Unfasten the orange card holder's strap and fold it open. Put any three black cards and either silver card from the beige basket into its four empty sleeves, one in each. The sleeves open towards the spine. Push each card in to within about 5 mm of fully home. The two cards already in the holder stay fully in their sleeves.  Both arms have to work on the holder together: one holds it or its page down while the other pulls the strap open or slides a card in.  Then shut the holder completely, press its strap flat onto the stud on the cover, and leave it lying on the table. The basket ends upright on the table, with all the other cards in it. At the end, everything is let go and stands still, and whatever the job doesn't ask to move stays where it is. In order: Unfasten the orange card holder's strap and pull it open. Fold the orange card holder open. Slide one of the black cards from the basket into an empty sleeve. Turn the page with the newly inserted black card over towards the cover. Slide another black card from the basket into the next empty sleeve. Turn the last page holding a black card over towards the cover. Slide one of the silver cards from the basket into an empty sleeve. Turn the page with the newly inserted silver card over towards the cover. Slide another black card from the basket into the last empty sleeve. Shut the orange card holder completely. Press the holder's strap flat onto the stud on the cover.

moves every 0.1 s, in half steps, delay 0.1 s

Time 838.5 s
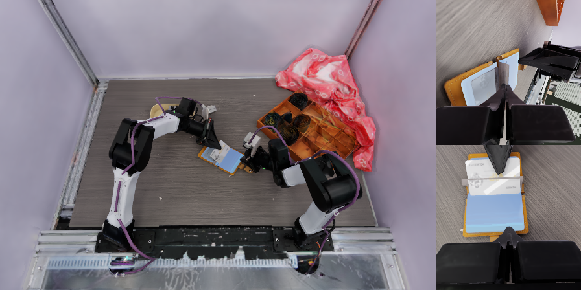C561 R517737365425542551556501583000 L498733375587548490544414475000

R504504502 L499504498
R504504502 L497504499
R504504502 L497504499
R504504502 L499504498
R504504502 L499504498
R504504502 L496504498
R504504502 L493504497
R504504502 L492504495
R504504502 L494504494
R504504502 L495504496
R504504502 L493504497
R504504502 L493504497
R504504502 L493504497
R504504502 L494504499
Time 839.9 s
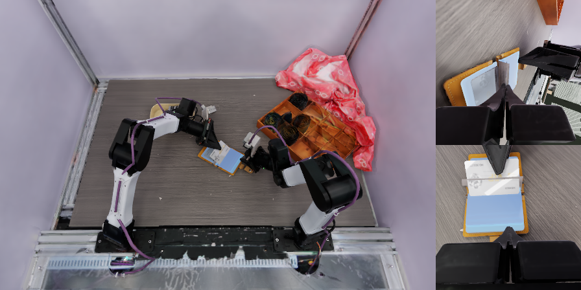C561 R517737365425542551556501583000 L498733375588547490544413475000

R504504502 L496504500
R504504502 L498504501
R504504502 L498504501
R504504502 L498504501
R504504502
R504504502
R504504502
R504504502
R504504502
R504504502
R504504502 L497500502
R504504502 L498500504
R504504502 L496500505
R504504502 L496498505
R504504502 L496498505
R504504502 L496500505
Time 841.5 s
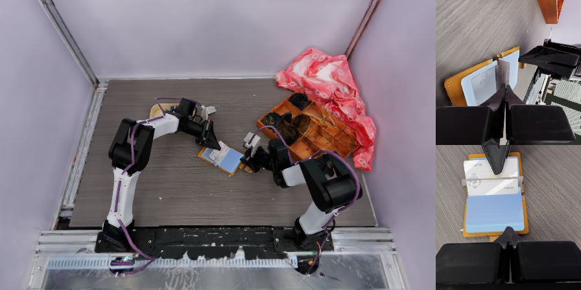C561 R517737365425542551556501583000 L498733374588547489543413475000

R504504502 L497500507
R504504502 L497500507
R504504502 L499498506
R504504502 L499498506
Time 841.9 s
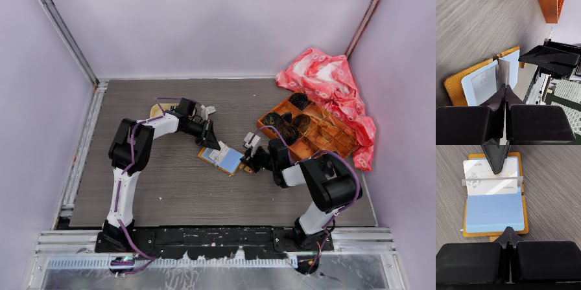C561 R517737365425542551556501583000 L498733374587547489543414475000

R504504502 L499500506
R504504502 L500500504
R504504502 L503498505
R504504502 L509492499
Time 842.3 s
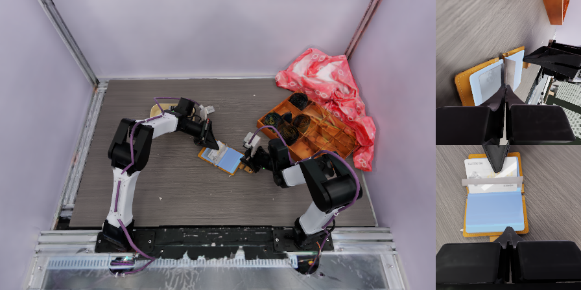C561 R517737365424542551556501583000 L496735376585551491548416475000

R504504502 L514486496499504491500
R504504502 L512486497499504491500
R504504502 L511486498500504493500
R504504502 L509488499500502493500
R504504502 L507482503500502493500
R503504501 L505478504500502493500
R503504501 L503474505500502493500
R503504501 L503468505500502493500
R503504501 L504466502500502493500
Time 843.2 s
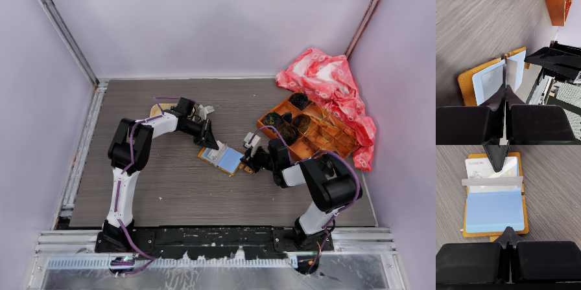C561 R517737365425542551556501583000 L496734376586551491548416475001

R503504501 L504466500498504494500
R503504501 L504468500498504494500
R503504501 L504466500500502493500
R503504501 L503472498500502493500
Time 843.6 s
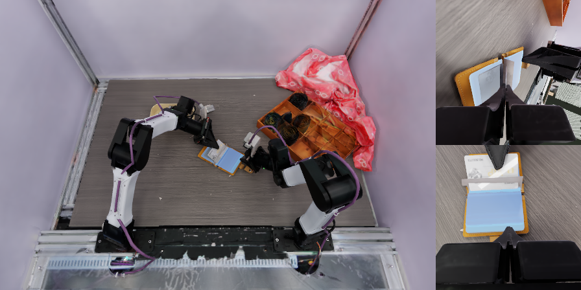C561 R517737365425542551556501583000 L496733376586551491548416475001

R503504501 L502476496501502494500
R503504501 L502476496501502494500
R503504501 L504476495501502494500
R503504501 L502478496501502494500
R503504501 L502480496
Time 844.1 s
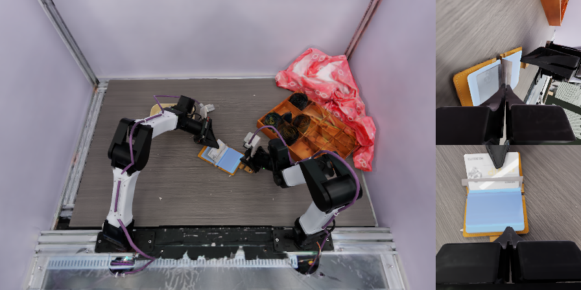C561 R517737365425542551556501583000 L496732376586550490547415476001

R503504501 L502482499
R503504501 L502484499
R503504501 L500486500
R503504501 L498488501
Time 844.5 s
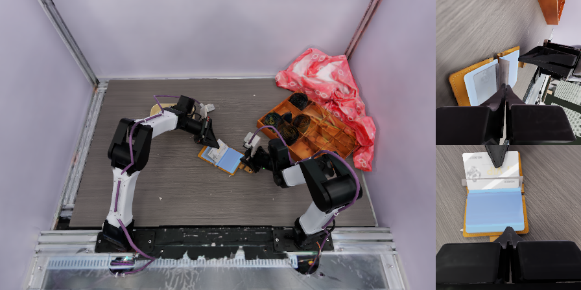C561 R517737365425542551556501583000 L497731376587549490545414475001

R503504501 L498494501
R503504501
R503504501 L500506500
R503504501 L499506498
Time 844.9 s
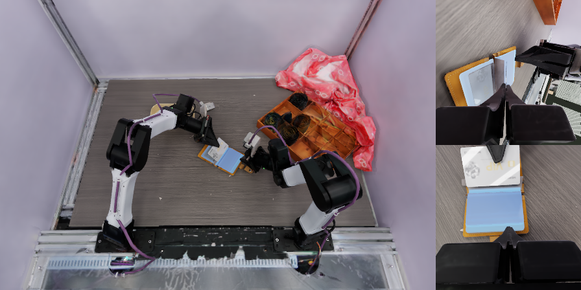C561 R517737365425542551556501583000 L497730376587548490545414474001

R503504501 L499506498
R503504501 L500506500
R503504501 L500504500
R503504501
R503504501
R503504501
R503504501
R504504502 L502504499
R503504501 L505506497
R503504501 L507508496
R503504501 L508508497
R503504501 L509510499
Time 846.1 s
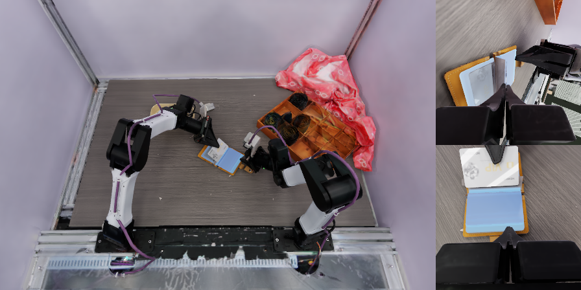C561 R517737365425542551556501583000 L496730375587549490545414476001

R503504501 L510508501
R503504501 L510508501
R503504501 L509508499
R503504501 L507508500
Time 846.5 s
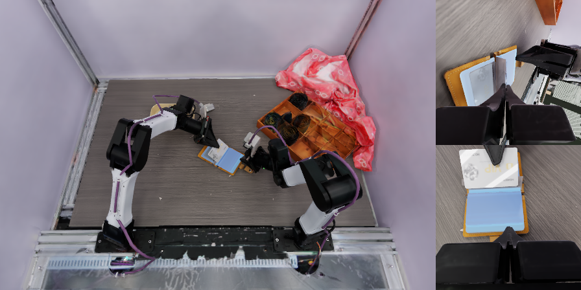C561 R517737365425542551556501583000 L497730375587549490545414476001

R503504501 L507508500
R503504501 L508506502
R503504501 L506504501
R503504501 L502504503
